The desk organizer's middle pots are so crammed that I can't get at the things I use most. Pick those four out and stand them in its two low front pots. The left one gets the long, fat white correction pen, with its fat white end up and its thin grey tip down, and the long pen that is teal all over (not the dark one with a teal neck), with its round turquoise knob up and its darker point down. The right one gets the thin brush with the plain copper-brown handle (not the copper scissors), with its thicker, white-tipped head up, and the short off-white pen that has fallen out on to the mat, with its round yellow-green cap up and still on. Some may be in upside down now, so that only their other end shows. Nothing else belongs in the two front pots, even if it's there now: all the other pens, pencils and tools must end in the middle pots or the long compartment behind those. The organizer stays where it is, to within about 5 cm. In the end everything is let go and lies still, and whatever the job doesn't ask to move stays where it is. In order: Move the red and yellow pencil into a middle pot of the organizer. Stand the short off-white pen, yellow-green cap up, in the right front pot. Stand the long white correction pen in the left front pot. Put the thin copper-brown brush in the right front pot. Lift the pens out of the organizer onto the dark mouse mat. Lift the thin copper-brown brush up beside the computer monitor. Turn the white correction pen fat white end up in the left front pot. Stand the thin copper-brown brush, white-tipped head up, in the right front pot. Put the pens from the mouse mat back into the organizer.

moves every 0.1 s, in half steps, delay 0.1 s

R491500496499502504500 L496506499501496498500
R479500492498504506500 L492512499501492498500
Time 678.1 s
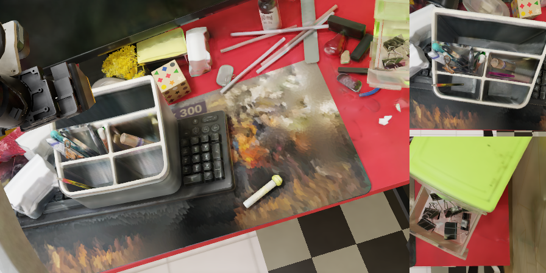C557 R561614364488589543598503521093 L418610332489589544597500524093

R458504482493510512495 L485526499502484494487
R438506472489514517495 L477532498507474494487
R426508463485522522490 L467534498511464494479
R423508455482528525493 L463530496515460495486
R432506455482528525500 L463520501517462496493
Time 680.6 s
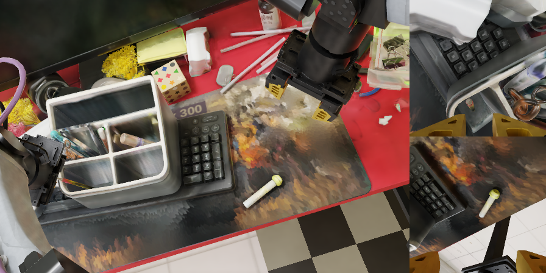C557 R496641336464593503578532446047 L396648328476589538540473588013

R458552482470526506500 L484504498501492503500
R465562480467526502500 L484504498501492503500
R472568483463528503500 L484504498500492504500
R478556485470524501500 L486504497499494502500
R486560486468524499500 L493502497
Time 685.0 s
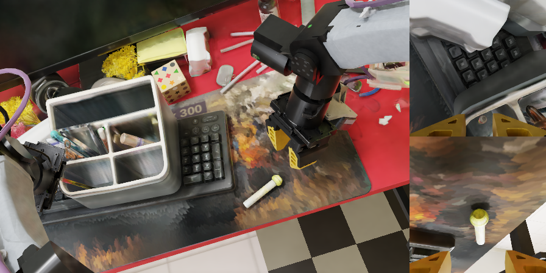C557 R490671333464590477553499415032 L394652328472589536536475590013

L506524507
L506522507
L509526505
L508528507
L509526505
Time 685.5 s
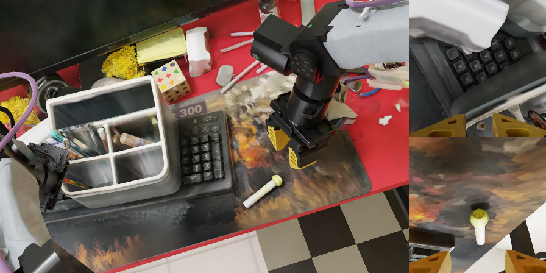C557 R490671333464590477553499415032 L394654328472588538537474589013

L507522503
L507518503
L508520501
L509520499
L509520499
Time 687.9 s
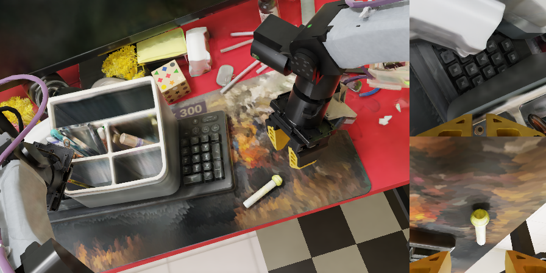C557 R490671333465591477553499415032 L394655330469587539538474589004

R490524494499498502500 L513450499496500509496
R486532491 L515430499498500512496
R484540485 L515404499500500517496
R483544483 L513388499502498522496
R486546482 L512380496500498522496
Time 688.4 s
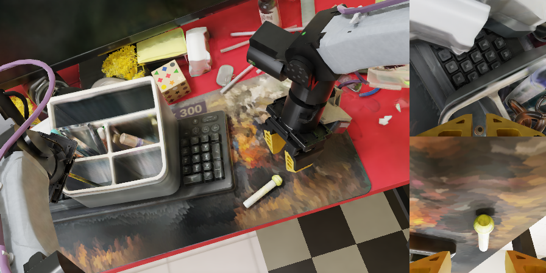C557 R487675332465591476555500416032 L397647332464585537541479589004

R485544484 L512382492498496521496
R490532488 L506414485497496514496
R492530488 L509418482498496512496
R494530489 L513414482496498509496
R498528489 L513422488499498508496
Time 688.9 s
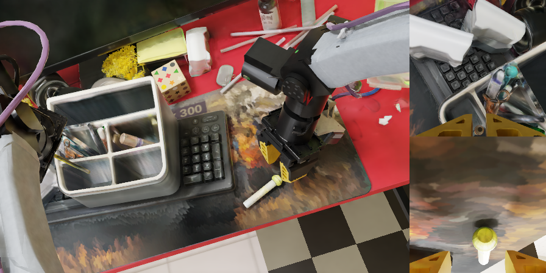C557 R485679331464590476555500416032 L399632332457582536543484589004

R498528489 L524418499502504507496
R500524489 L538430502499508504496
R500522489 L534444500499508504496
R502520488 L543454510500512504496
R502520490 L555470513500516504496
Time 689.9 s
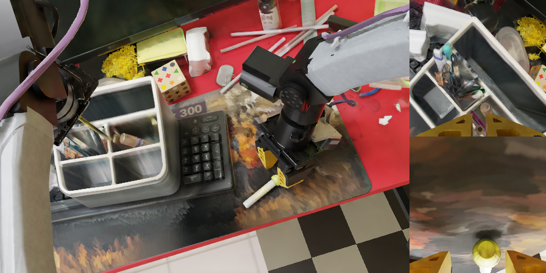C557 R484683329464590476554500416032 L419620341462579548563484576004

R501508496 L527486513510508506496
L523490513510506506496
L525492514510506506496
L520486514513506505496
L514482514513504505496
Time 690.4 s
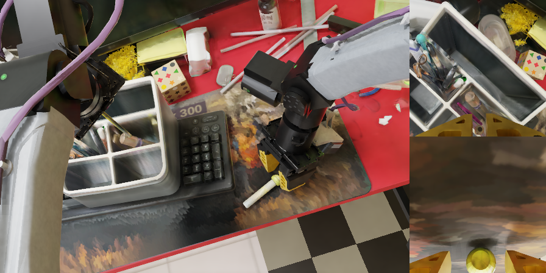C557 R484683329464590476554499416032 L425622343464579550569486571004

L509480510514502503496
L509480510514502503496
L509482510514502503496
L511484511514504503496
L509480510514502503496
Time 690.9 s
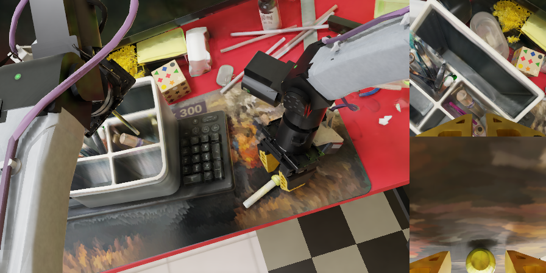C557 R484684329464590476554499416032 L428624344465578551571486569004

R501500498500498500469 L506478507514500503496
R501500498500498500469 L500474504514500503496
R501500498500498500483 L499474504512498502496
R501500498500498500483 L497474501512498502496
R501500498500498500483 L497474501512498502496
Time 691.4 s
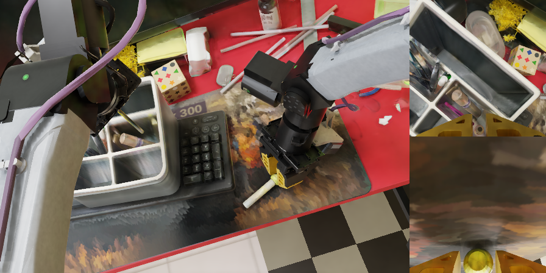C557 R484684329464590476554499416019 L429624345465578552571486569004

L497476501510500502496
L499482502508500501496
L499492504
L500496504
hold
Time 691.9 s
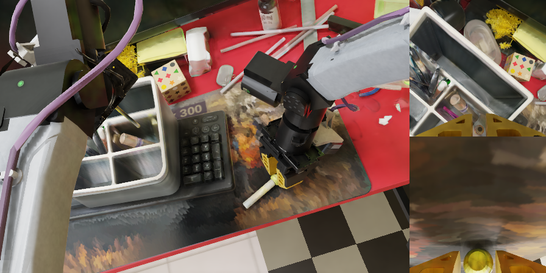C557 R484684329464590476554499416019 L428621345464575556571483568004

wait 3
L500502500
L500506500
L502514501
L502524501
L501536498
L501542498497502501496
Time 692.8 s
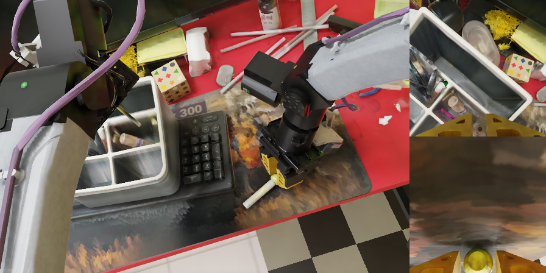C557 R484684329464590476554500416019 L428623346464575556571483568004

L501544498
L502546501
L502548501
L502548501502504501496
L501546503
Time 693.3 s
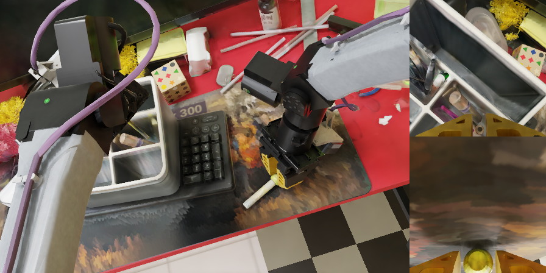C557 R484684329464590476554500416019 L429633345464576555571484568004

L501546503
L500544504
L501546503
L501544503
L501542503
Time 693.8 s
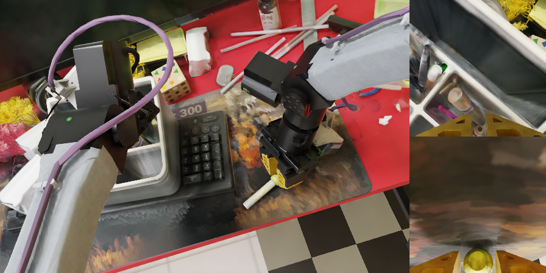C557 R484684329464590476554499416019 L429643345464576555571484568004

L501530503
L501524503
L501522503
L500524500
L501522498
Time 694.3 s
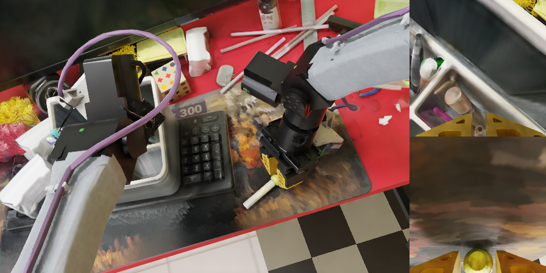C557 R484684329464590476554499416019 L429647345464574556571483568004

L501522498
L501526496
L501526496
L500524496
L501520496
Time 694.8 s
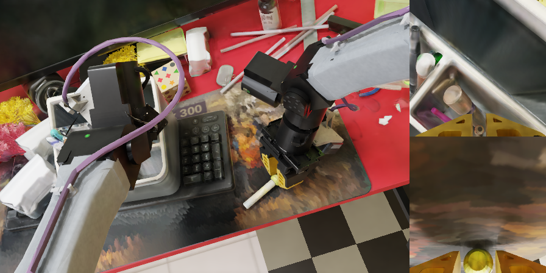C557 R484684329464590476554499416019 L429649346464574557572482568004

L501518496
L500516496
L500516496
L502516494
L502516494
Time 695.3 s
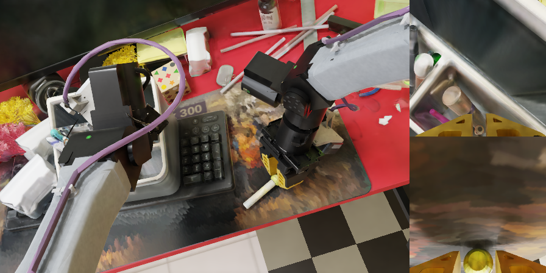C557 R484684329464590476554499416019 L429650346464574558572482567004

L500514494
L501510496
L501506498
hold
hold
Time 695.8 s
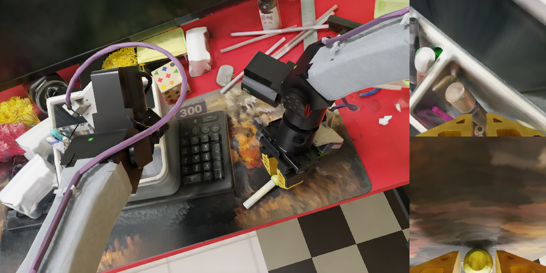C557 R484684329464590476554499416019 L429651345464574557573484567004

hold
R500496500 L502502501501500498514
R500490500 L502502501501500498512
R499472502 L502502501501500498509
R499454502
R494426504504498501490 L502494501
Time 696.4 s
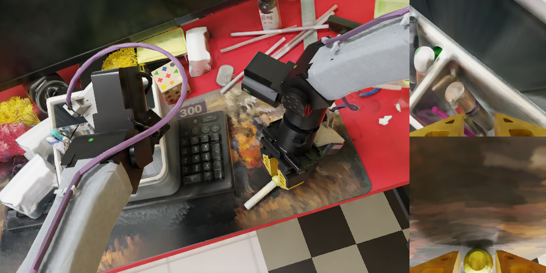C557 R485683328466591474554496416019 L429651345465574557573484567016

R486400509509496505490 L500488500
R474384512516488508490 L500472494
R470380510523482507490 L502452488
R467398509530474505490 L494434472501504496500
R467416509536468501490 L484418458504508495500
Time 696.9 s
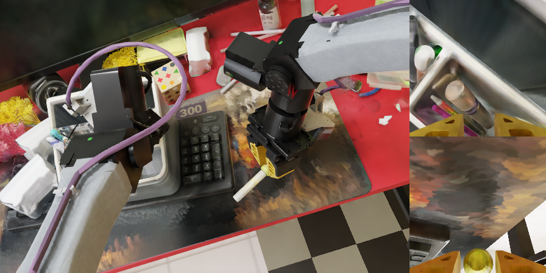C557 R480669328468592476561501421019 L429649345466575557573483566016

R468432511539466500490 L468428438505512493500
R466442515540466501490 L458446424501518492500
R474462518533474498490 L468468432498520493500
R478474519531476497490 L474486434497528490500
R475478520531476497490 L476500435498534489500
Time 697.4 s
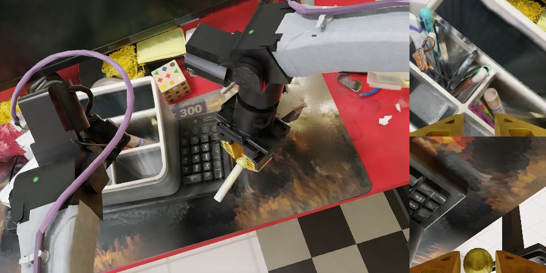C557 R473659327471595486575514436019 L419637334470571564574476562016

R471472521533474498490 L468506428499534487500
R464466522534472500490 L476512429501540485500
R463464524534472500490 L487512433504546484500
R465468523534474500490 L493510440506548485500
R461466524539470500490 L495504447508550484500
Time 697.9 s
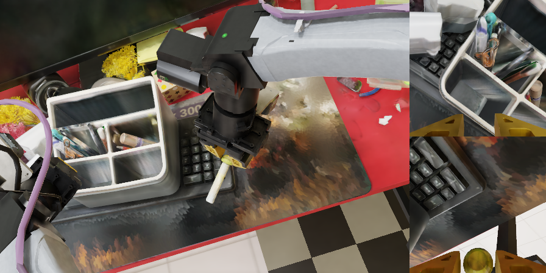C557 R467656328474596495585521452019 L404638318478571567577471556016

R455462523541466499490 L494496453511550483500
R449458526545462500490 L500480468515544489500
R447458527548460499490 L510474478516538491500
R451460526548460499490 L528472494515530495500
R451462528548460499490 L530470501513520494500
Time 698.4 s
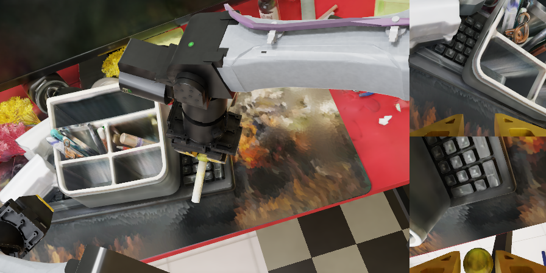C557 R458651328474596509594527479019 L397642309496572570584465541016

R450462530549460500490 L528474504509514493500
R447460531549460500490 L525476503508508490500
R445458531549460500490 L518478503508504490500
R444458530549460500490 L518480503508502490500
R445460531551460500490 L516484502506502490500
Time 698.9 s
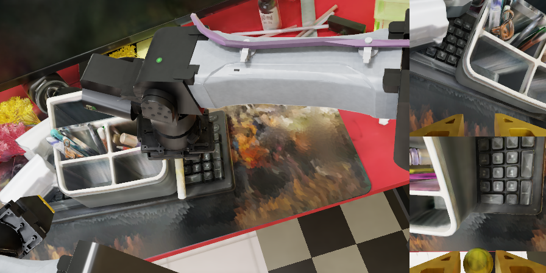C557 R449647329471593522596527511019 L399640310499569572586464536016

R445460531551460502490 L515490499504502491500
R444460530551460502490 L511496500501500492500
R435456531552460505490 L507500498
R428454532552460509490 L503502499
R423452533551460511490
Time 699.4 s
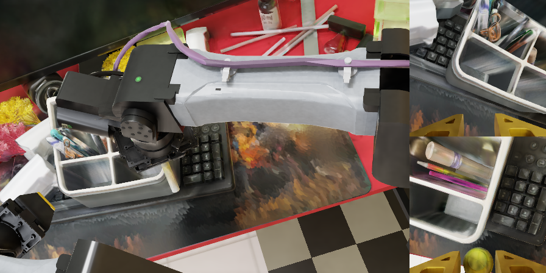C557 R442645329469589534589516542019 L401638310502568573585460534016

R421450532551460511490
R419446533550460515490
R433448530541472516490
R438450528539476517490
R438450528537478516490
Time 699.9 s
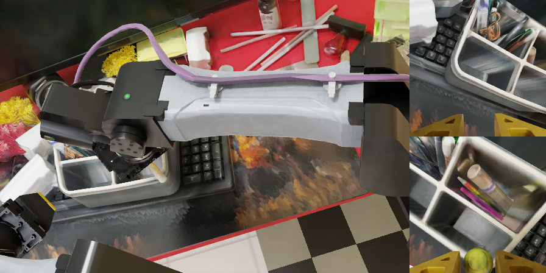C557 R435644331461583540576504565019 L401638310503568573585460534016

R437450525536478518490
R444452523531484518490
R444450523528488522490
R445452522526488523490
R447454520526488521490
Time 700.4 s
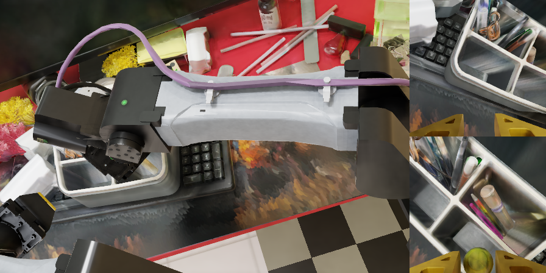C557 R430643332456579543567496575019 L401638310503568573585460534016

R451456522524492520490
R453460521523494519490
R456462520521494517490
R461462519519496518490
R464458521516500519490
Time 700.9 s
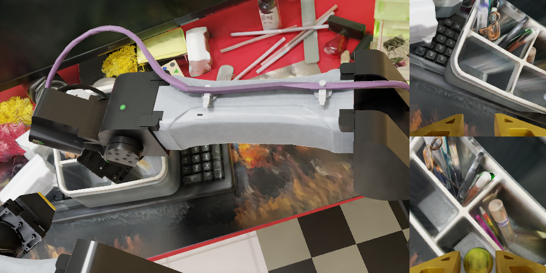C557 R427643332453576544560491579019 L401638310503568573585460535016

R467452519515502523490
R467452519513504522490
R469454520513504522490
R469456518511504521490
R472458517512504520490
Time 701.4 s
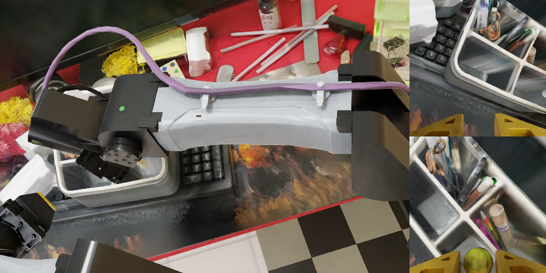C557 R426642333451574546560490579019 L401638310503568573585460535016

R476464512509504516490
R482474508506502513490
R488488504502502507490
R496502500
R499506497
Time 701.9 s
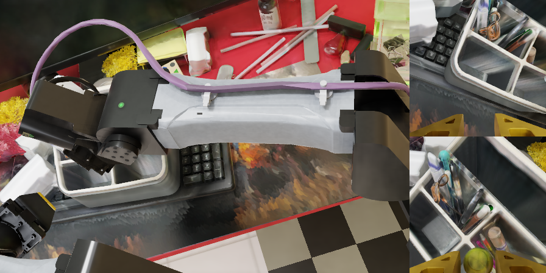C557 R423636335446568550562492578019 L401638310503568573585460535016

R501506498
R503504499
R503504499
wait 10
R501506496
R502510494
R502522490
R501534487
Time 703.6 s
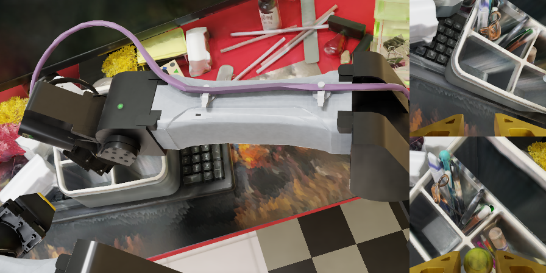C557 R423638335447569550562491578019 L401638310502568573585460535016

R499542485
R494536487502500507490
R493528491502500511490
R491512495503502514490
R490488498504502519490
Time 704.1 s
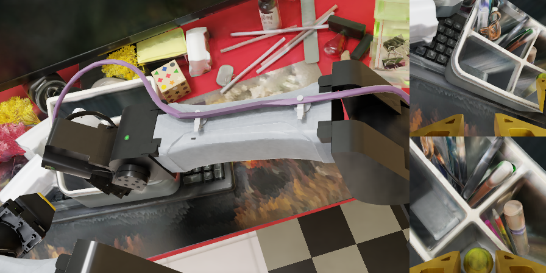C557 R425655332453574548560488579019 L401638310502568573585460535016

R487474501505502521490
R491474501504502519490
R493470502504502517490
R493466502504502517490
R496466500504502517490
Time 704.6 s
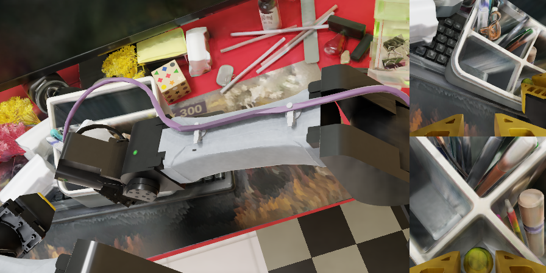C557 R424660331451573548561489579019 L401638310502568573585460535016

R497470501503502514490
R501472498502502511490
R503474499503502510490
R503478497503500508490
R505476498502500507490
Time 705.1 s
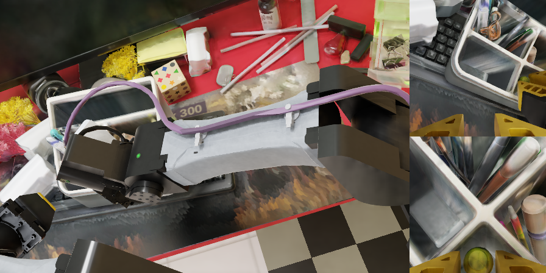C557 R422660332448570549562491578019 L401638310502568573585460535016

R505476498
R505476498
R505476498
R506476496
R505478498
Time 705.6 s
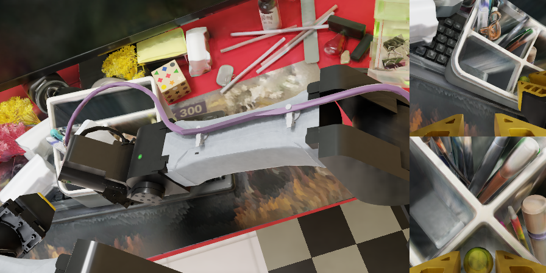C557 R423660332448570549562491578019 L401638310502568573585460535016

R505478498
R501478498
R498480499
R497484501
R497490501
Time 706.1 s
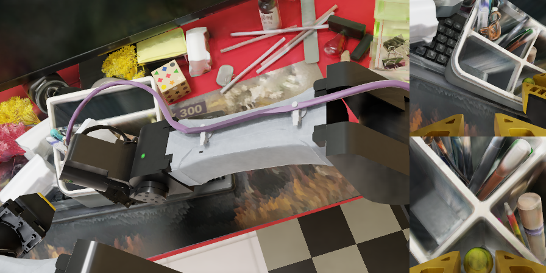C557 R423658331447569549562492578019 L401638310502568573585460535016

R497494501
R497496501
R497496501
R497496501
R497496501
R497496501
R497496501
R497496501
R497496501
R497496501
R497496501
R497496501
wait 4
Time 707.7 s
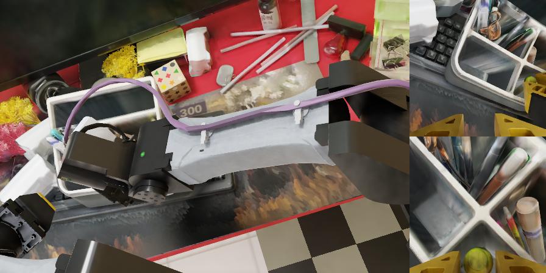C557 R423657331447569549562492578019 L401638310502568573585460535016

hold
R500502500501500498514
R500502500501500498511
R502504501501500498509
R504508501
R504512500
R504510500
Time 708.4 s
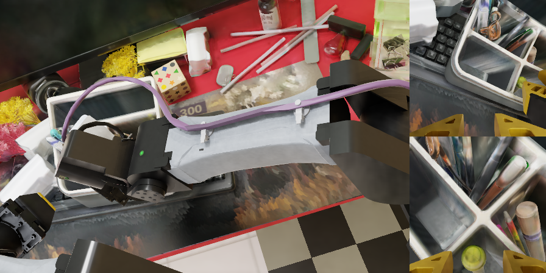C557 R422656331446568549562493578029 L401638310502568573585460535016

R504510500 L498500512496500500500
R504510500 L495502524492498499500
R504506500 L483504549482496497508
R504502500 L475502570475494497508
L471500553481492499500
R503492499 L466502555478486500507
